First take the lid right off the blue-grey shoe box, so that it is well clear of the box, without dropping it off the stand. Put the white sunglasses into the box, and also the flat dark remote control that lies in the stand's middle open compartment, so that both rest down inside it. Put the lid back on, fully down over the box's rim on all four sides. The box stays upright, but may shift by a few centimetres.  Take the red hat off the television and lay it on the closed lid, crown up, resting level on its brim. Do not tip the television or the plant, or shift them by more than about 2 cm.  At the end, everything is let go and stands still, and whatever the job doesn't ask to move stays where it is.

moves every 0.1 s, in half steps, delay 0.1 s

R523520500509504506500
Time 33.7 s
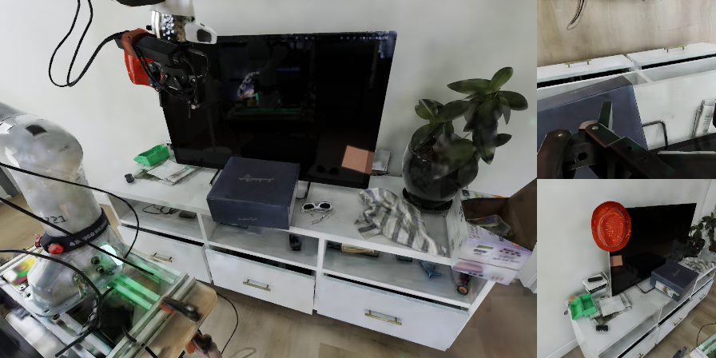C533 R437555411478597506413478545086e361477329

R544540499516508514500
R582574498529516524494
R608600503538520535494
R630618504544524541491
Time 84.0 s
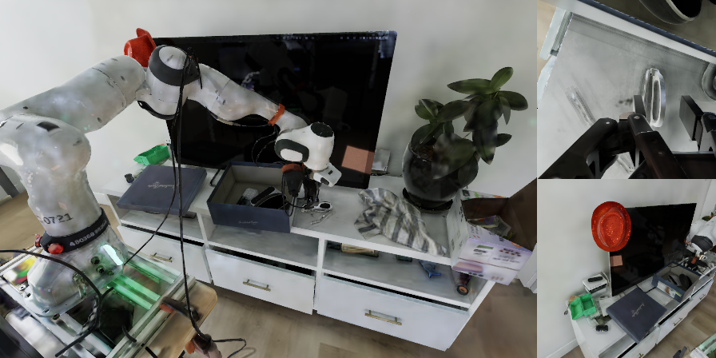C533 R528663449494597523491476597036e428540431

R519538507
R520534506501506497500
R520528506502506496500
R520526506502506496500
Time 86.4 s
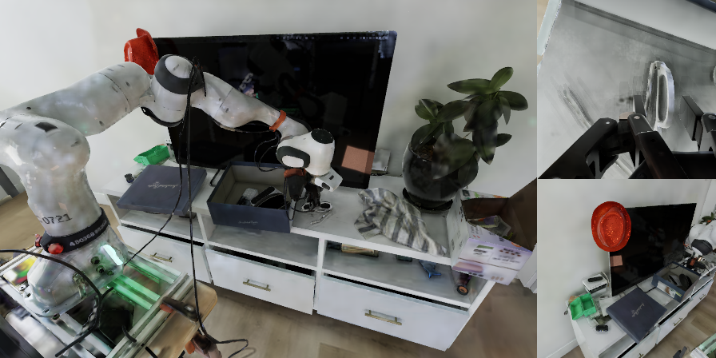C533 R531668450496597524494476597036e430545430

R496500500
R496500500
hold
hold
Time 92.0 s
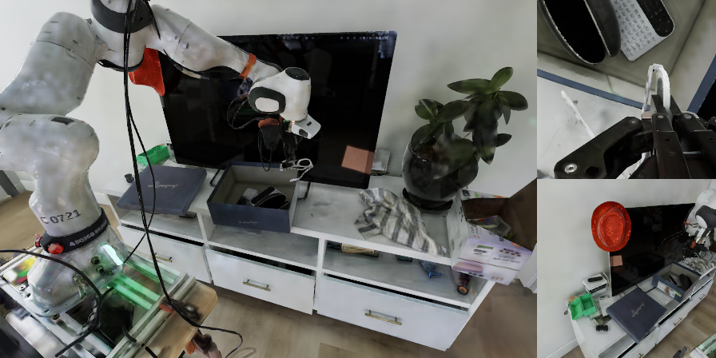C533 R509624461493596525485474595005e407507431

R423494513506494494494
R421494514507496493494e447446479
R419494513507496493494e447446476
R409494517507494493494
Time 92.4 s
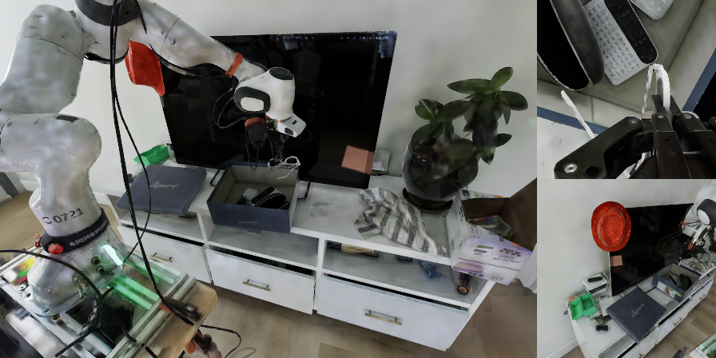C533 R498624466493596526482473595005e400503430

R425494512507496493494
R423504513507496493494
R423516513507496493494
R428522510507496493494
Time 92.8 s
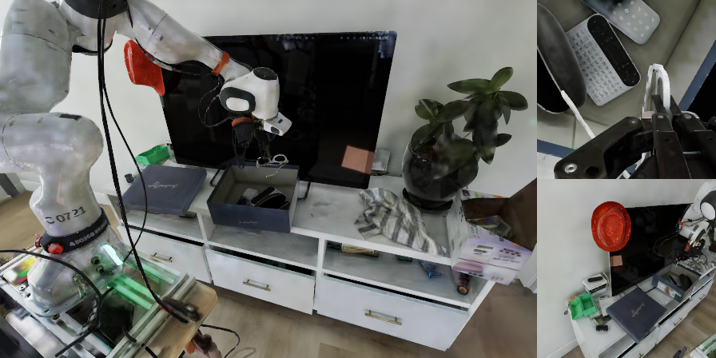C533 R486624470493596527478472593005e394498428

R437542509506496494494
R446558508506498494494
R464554499505500492494e493508507
R481568493502500492494e504524518
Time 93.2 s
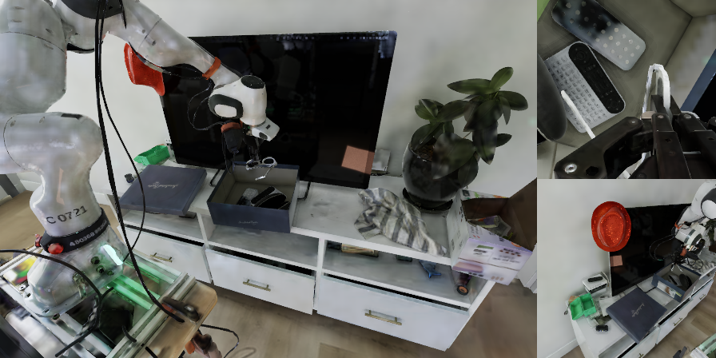C533 R476630475492595530476469592005e391497428

R497582488500500493494
R506590487500502493494
R515594486499502491494
R520588490498502489494
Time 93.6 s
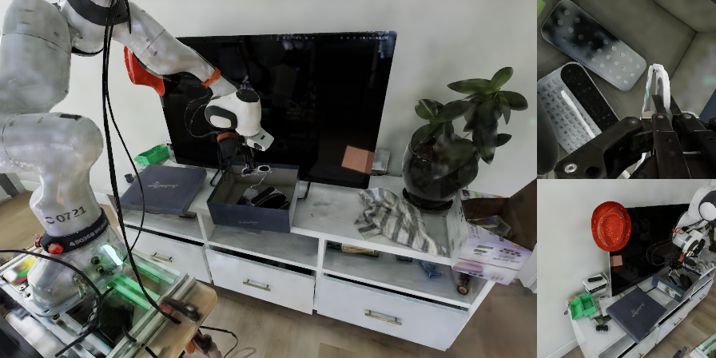C533 R471640476491595531476467591005e392501431

R521578492498502489494
R522564493498502489494
R524552492498502489494
R524544490498500489494
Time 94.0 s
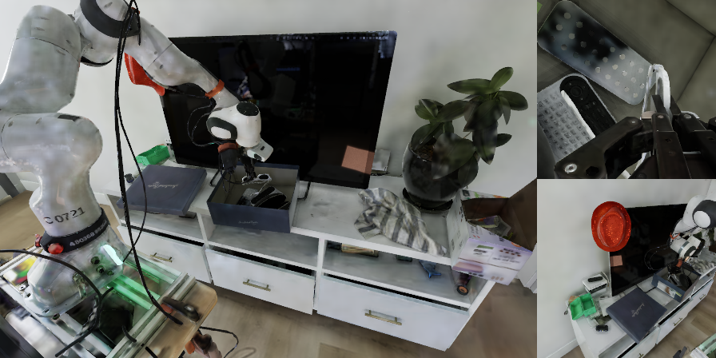C533 R471649476491595531476468592005e394507434

R523538488499500491494
R525534487499502491494
R524532485499502491495
R522532486499502491494
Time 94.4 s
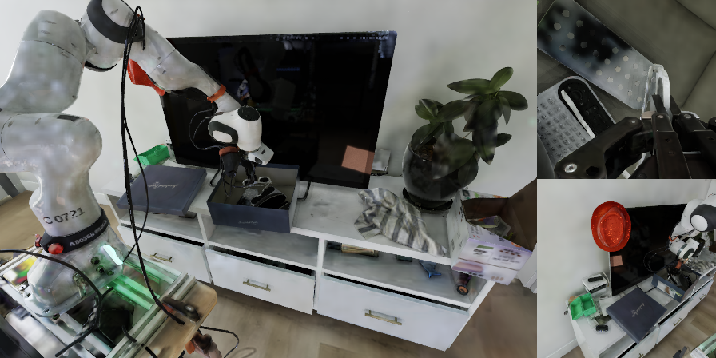C533 R471653477491595531476468592005e395510436

R519534486499502491494
R519530486499502491495
R521524485498500489494
R521520485498500489495
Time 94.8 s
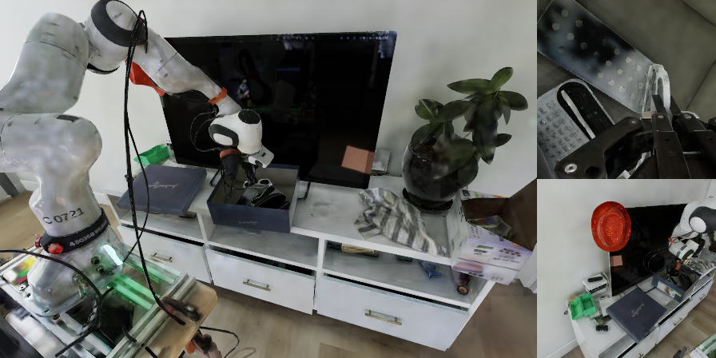C533 R471655477491595531476468592005e395512437

R521516485498502489495
R520514483499502491495
R520514483499502491494
R515512483497502492494
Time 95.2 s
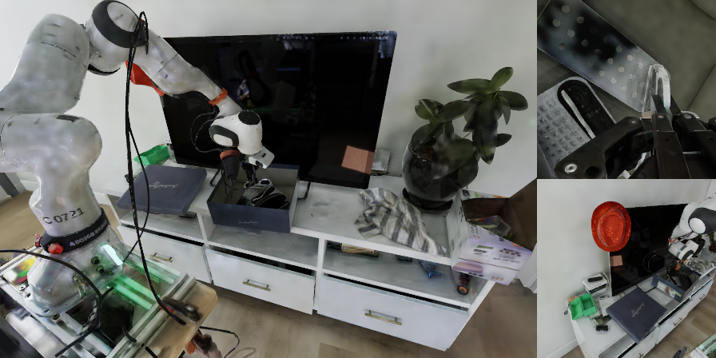C533 R472656477492595531476468592005e395513437

R510510486499500494494
R506504494
hold
hold
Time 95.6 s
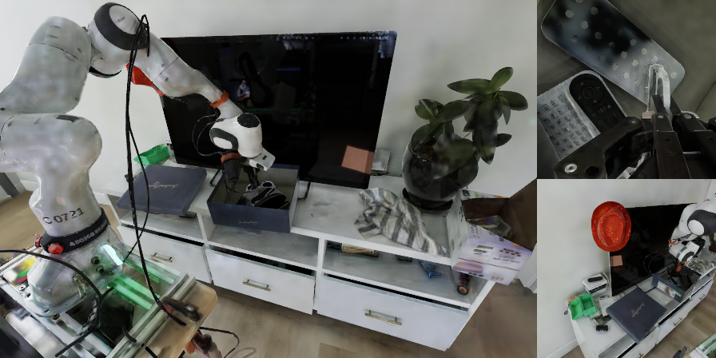C533 R474658475495595531475469592005e396514438

hold
hold
hold
hold
hold
